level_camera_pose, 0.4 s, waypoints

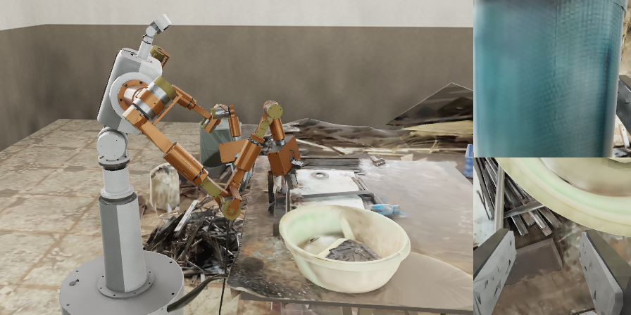R 197 632 1465, 30 95 -5, -44 9 -89, 30. L 26 740 1804, 17 92 -36, -97 22 12, 61. Base. Head -5 54. Camera 856, 0 34 94, 100 0 0
R549658616530595495456509411030 L507685701517592464403522512061 B500500500 E500500

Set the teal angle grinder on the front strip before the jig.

L509695666526593473404529506021 E500499
